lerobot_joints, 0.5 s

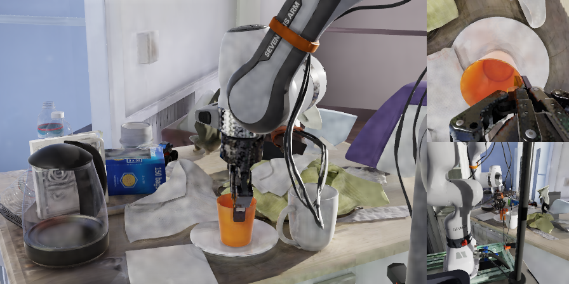R joints -9 -10 -36 -158 -19 155 -43, 301 -285 76, 3 -11 -99, -26 96 -12, 4. Camera 186 637 492, 17 -94 -29, -98 -17 0
{"j1.pos": -8.7, "j2.pos": -9.9, "j3.pos": -36.1, "j4.pos": -157.8, "j5.pos": -18.9, "j6.pos": 154.8, "j7.pos": -42.6, "grip.pos": 4}

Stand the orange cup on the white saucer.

{"j1.pos": -8.2, "j2.pos": -9.9, "j3.pos": -36.3, "j4.pos": -157.6, "j5.pos": -18.3, "j6.pos": 154.3, "j7.pos": -43.2, "grip.pos": 39}
